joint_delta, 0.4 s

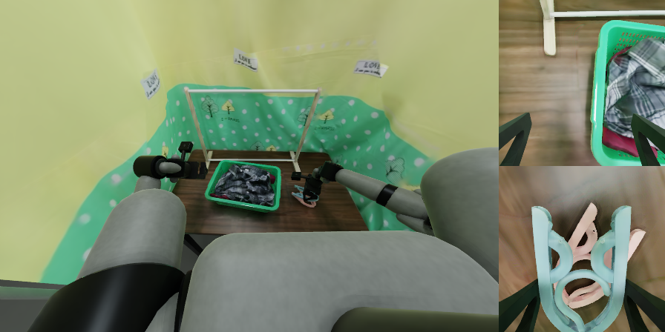R joints -19 51 -39 -106 -13 52 -57, 457 -242 57, 1 12 -99, 91 -42 -4, 71. L joints 15 32 25 -141 47 82 2, 477 286 219, 63 -13 -77, -11 -99 8, 89. Torso joints 697. Base. Camera 63 58 676, 69 -1 -72, -1 -100 0

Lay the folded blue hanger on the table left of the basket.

R487562543437575500472495 L501525518500588456445500 B500500500
